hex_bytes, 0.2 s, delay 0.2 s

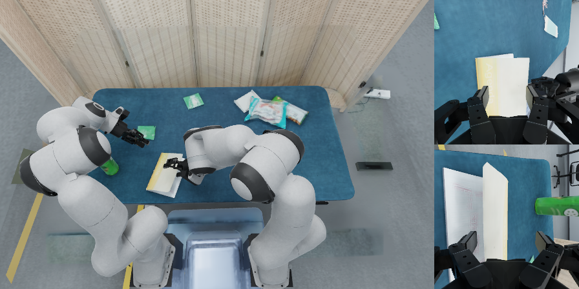R -212 1121 446, -79 61 6, -60 -78 18, 80. L -346 1068 563, 72 65 -24, 62 -76 -18, 51. Camera 1211, 0 89 46, 100 0 0

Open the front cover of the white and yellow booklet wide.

8029467FB81F8228030F181E7F67BD7E883580964C
